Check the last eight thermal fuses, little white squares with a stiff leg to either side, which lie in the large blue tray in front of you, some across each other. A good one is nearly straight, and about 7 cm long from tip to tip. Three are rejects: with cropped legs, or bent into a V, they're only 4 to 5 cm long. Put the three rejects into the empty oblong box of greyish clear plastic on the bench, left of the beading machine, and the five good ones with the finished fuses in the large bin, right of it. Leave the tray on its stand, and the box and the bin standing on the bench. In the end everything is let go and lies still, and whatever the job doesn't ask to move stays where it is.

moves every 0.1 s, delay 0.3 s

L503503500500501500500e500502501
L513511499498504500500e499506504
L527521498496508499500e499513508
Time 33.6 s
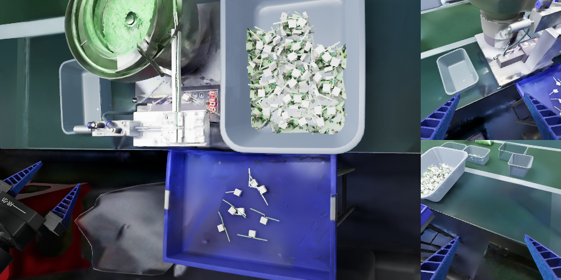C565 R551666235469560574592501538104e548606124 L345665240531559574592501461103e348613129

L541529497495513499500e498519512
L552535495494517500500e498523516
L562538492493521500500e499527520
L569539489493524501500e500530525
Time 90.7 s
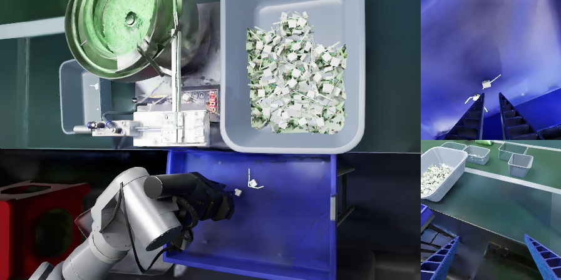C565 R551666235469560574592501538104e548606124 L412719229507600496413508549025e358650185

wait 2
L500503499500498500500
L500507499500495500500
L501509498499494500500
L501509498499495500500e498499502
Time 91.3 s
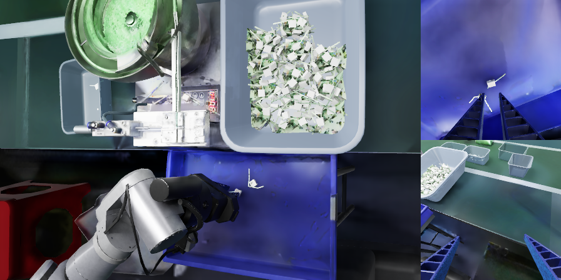C565 R551666235469560574592501538104e548606124 L414719228506600496413507549025e359651185

L500510498e496497504
L499510499
L499509499
L499506500
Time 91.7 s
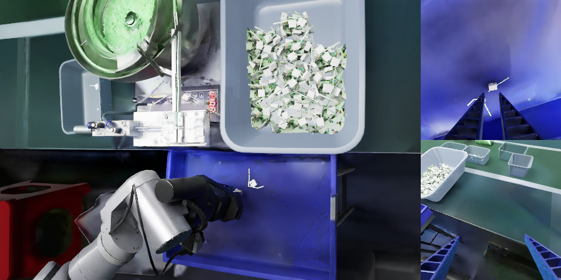C565 R551666235469560574592501538104e548606124 L414722228507600497410508542025e360651185

L500505499
L500506499
L500505499500500500475e498498503
L500502499500500500475e498498504
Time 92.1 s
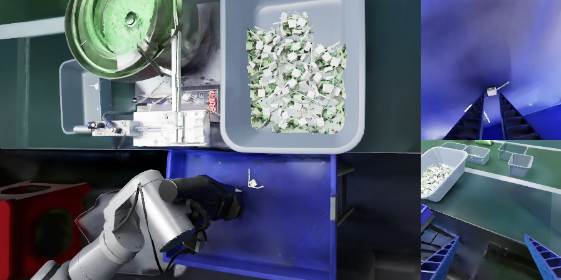C565 R551666235469560574592501538104e548606124 L414725228507600497410507542025e359651185

L499501500500500501486
L499500500500500500486
L499500500500500500486
L499495500
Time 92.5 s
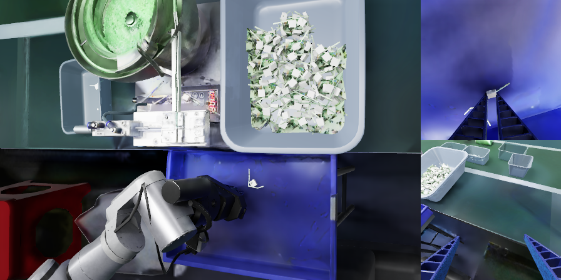C565 R551666235469560574592501538104e548606124 L414726228507600497410507542015e359651185

L500489500
L500486500
L500486501
L500491501
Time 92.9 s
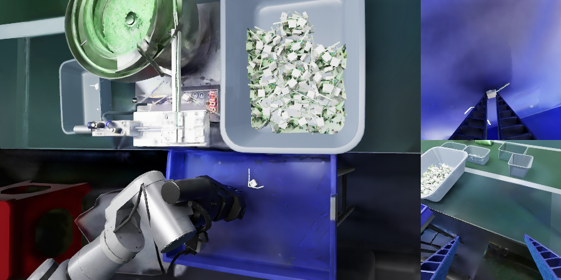C565 R551666235469560574592501538104e548606124 L414725228506600497410507542015e359651186

L500497501e497497507
Le497497506
hold
hold
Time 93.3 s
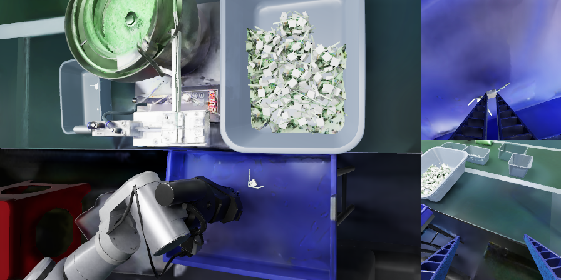C565 R551666235469560574592501538104e548606124 L414721228507600497409507542015e358650186

hold
L498499501e499499501
L491498503499499499490e495497498
L480496507498498498490e489494493
L469494510499498497490e483490489
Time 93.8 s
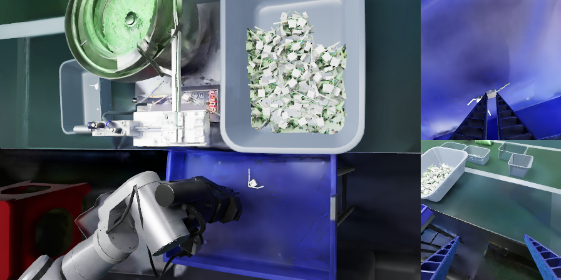C565 R551666235469560574592501538104e548606124 L414721228506600497409507542015e357649187

L460492513500498497490e479486485
L454487515501497496490e477484483
L450481518503497496490e476480482
L446476520505498497490e476477482
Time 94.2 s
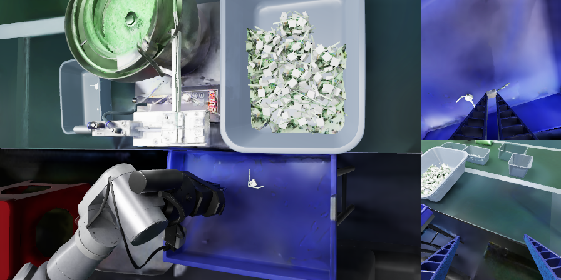C565 R551666235469560574592501538104e548606124 L407719230510599495409511541015e353647185

L447471521507500497490e477476483
L450468521508501498490e479475484
L454466520509502499490e481475486
L460466518509502500490e484476488
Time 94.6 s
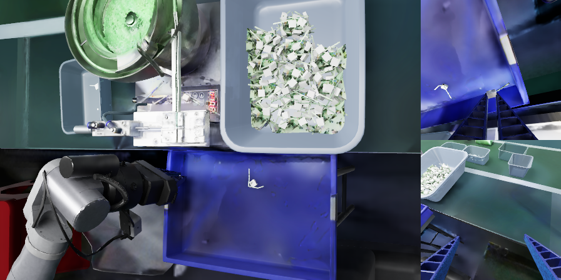C565 R551666235469560574592501538104e548606124 L385710237517599501410515541015e342638176

L467470515508502501490e488479490
L477476511507502501490e491485493
L487485507504501500490e495491496
L495494502e498496499
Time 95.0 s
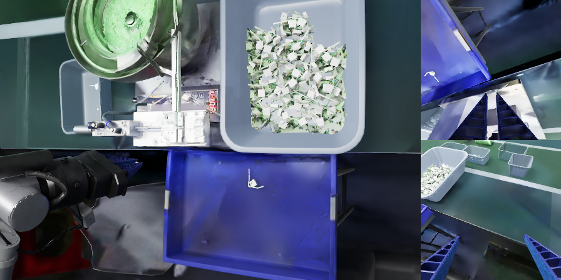C565 R551666235469560574592501538104e548606124 L368696244519597512412511546015e335628171

L498499501
hold
hold
hold
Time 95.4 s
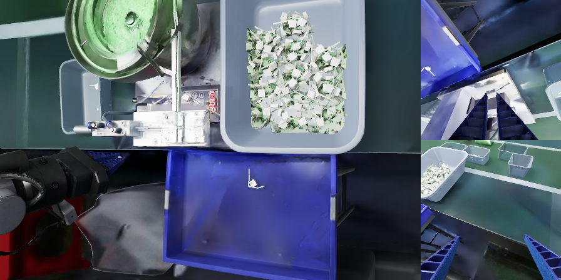C565 R551666235469560574592501538104e548606124 L363690247519597517413508548015e333624169

L495500505501500501490e500501502
L485501519504498502490e503506506
L471502535507495503490e506512511
L459503546509493504490e510517517
L451505550509491504490e513521522
L450509548508490503490e516522526
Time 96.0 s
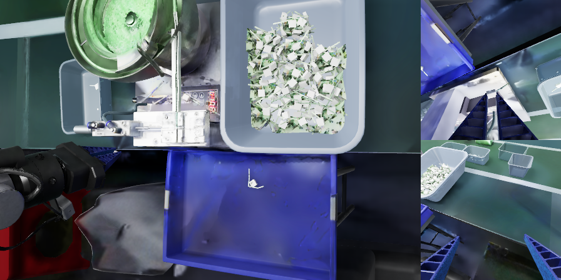C565 R551666235469560574592501538104e548606124 L358691252516596521412505547015e334626171

L454515541506491502490e518521529
L462522533503493501490e520519531
L473527525500494500490e521516532
L486529518498496499490e520512530
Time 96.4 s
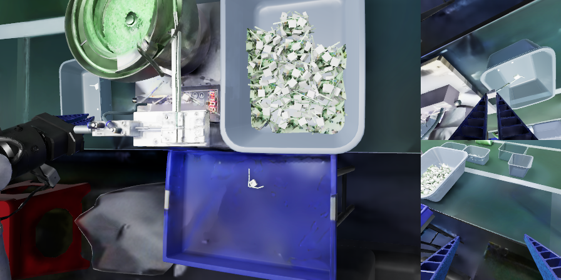C565 R551666235469560574592501538104e548606124 L338694271507594534407493537015e339634180

L496528512497498498490e518509525
L501523507497499498490e514506519
L503514504e509503511
L502505502e503501504
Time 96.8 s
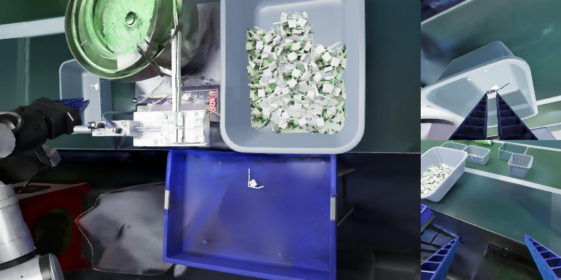C565 R551666235469560574592501538104e548606124 L328705280504594534405493531015e347640192

L500501500
hold
hold
hold
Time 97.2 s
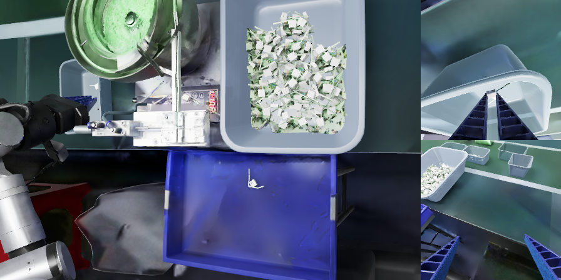C565 R551666235469560574592501538104e548606124 L328710281505595532405495531015e350642196

L500497500500500500514
L500493500500500500512
L500494500500500500509
L500497500
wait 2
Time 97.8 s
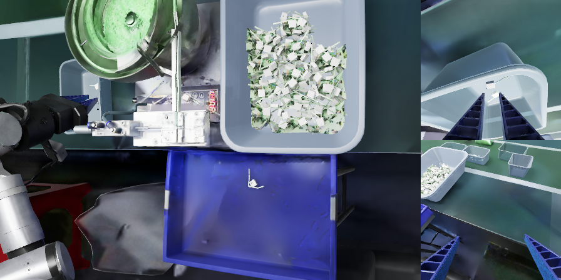C565 R551666235469560574592501538104e548606124 L328709282505595532405495531025e350642196

L499497499500502501500e498499498
L497490497501505503500e493496493
L498482494502510506500e487493485
L502477490503516508500e482490479
L511476484502521508500e479486475
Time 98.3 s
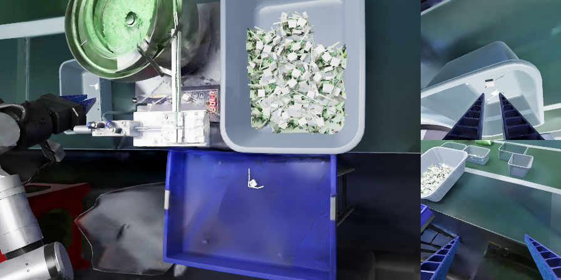C565 R551666235469560574592501538104e548606124 L328707281505594532406493532025e349641195

L522478476499524508500e477481473
L534484467497527508500e478478472
L544491457495529506500e480476473
L549498447492529503500e482475475
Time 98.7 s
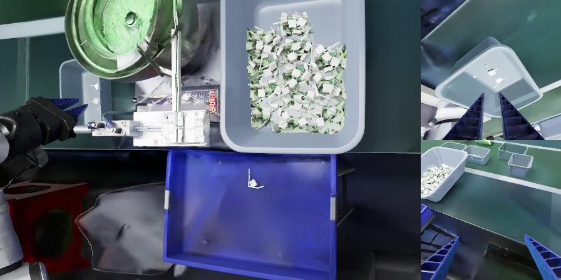C565 R551666235469560574592501538104e548606124 L329699278503594535415484550025e343637188

L548501443490527501500e485476480
L543503445490523500500e488478485
L533503453492518499500e492483489
L520502470495511499500e495490493
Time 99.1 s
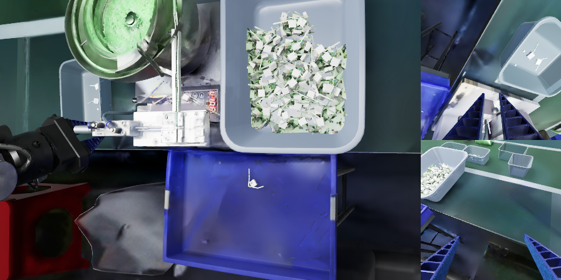C565 R551666235469560574592501538104e548606124 L347694261508596526443483581025e334627177

L508500488498504500500e498496498
L502500498
hold
hold
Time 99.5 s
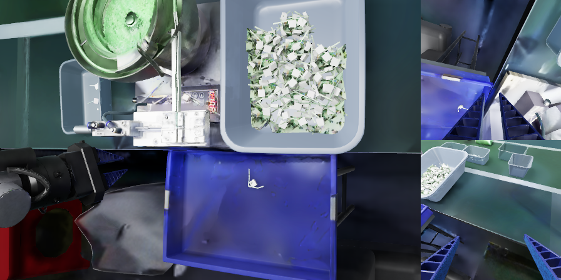C565 R551666235469560574592501538104e548606124 L361695243515598511466494594025e331620172

hold
L502502499e501501501
L506508496499503500500e502505502
L513515493498506501500e505511505
L520522490497508503500e508517508
L528526487496511503500e511520511
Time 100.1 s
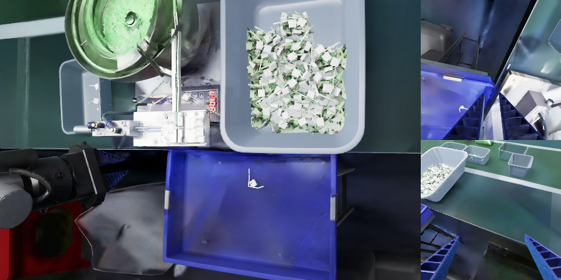C565 R551666235469560574592501538104e548606124 L362695242514598510467495594025e331621172

L535528486496515503500e513523514
L539528486497518504500e516524516
L544526487499520504500e519525518
L548523488500522505500e521524519
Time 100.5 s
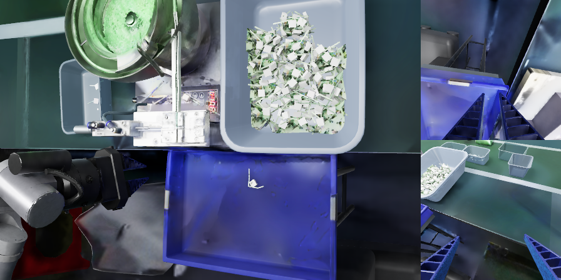C565 R551666235469560574592501538104e548606124 L369704239512599505478498597025e333626175

L550520488502523505500e524523522
L552515491504524505500e525521522
L550510492505525505500e526519523
L549505495506525504500e526516522
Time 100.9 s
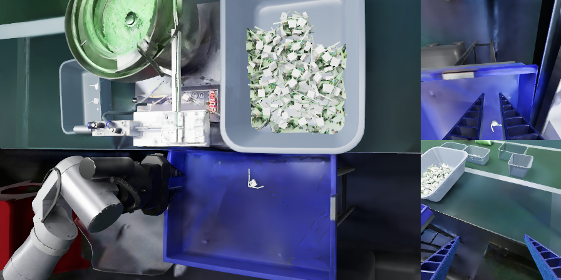C565 R551666235469560574592501538104e548606124 L386715234504600500506499600025e341636182

L544502495507523504500e525513521
L540499496508521504500e523510519
L535497497508518503500e520508516
L529496498507515502500e517505513
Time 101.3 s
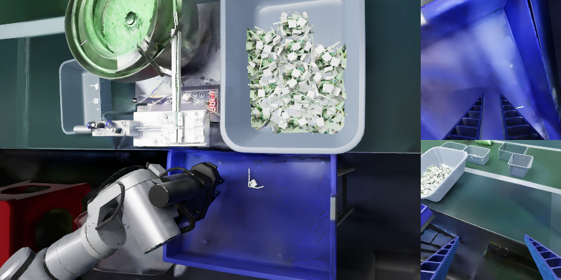C565 R551666235469560574592501538104e548606124 L406720231498600507540494591025e351644191

L521496498506512502500e512503510
L512497499504507501500e507502506
L505498500e503501502
hold
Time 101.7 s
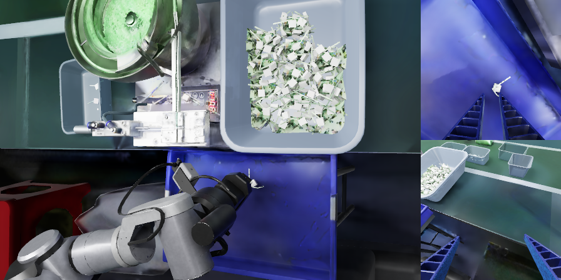C565 R551666235469560574592501538104e548606124 L421719231496598521564487576025e360648198

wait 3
L501504502500494498500
L501509504500489497500
L499510502500490498500
L499509501500496500500
